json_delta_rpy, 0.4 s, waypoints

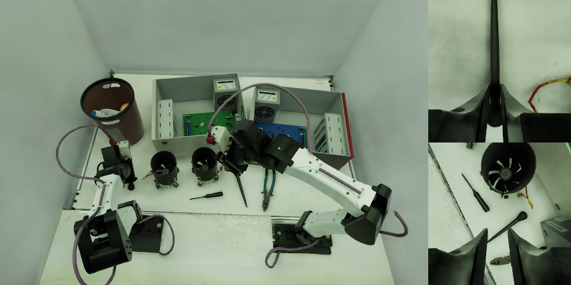R 170 -16 232, 22 59 -77, 94 -34 0, 25. L 184 368 26, 48 13 -87, 26 -96 0, 12. Camera -170 11 990, 48 3 -88, 6 -100 0

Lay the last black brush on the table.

{"right": {"position": {"x": 0.1, "y": -0.2, "z": 0.1}, "rotation": {"roll": 0.0, "pitch": -0.1, "yaw": -0.1}}, "left": {"position": {"x": -1.0, "y": 0.2, "z": -0.1}, "rotation": {"roll": 0.0, "pitch": -0.1, "yaw": 0.1}, "grip": 0.39}}
